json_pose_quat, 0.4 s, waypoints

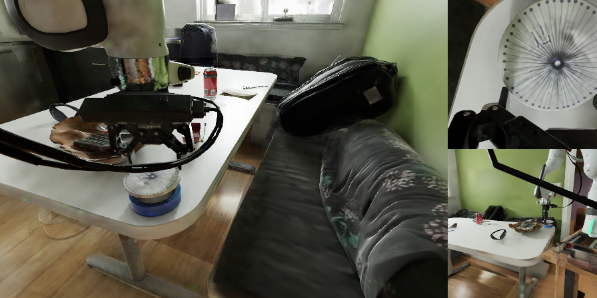R 454 -179 47, 2 2 -100, -70 71 0, 88. Camera 263 -514 307, 66 56 -50, 65 -76 3
{"arm": {"position": [0.454, -0.179, 0.047], "rotation": [0.012, -0.378, 0.926, 0.006], "gripper": 0.088}}

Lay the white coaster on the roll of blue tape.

{"arm": {"position": [0.454, -0.178, 0.032], "gripper": 0.078}}
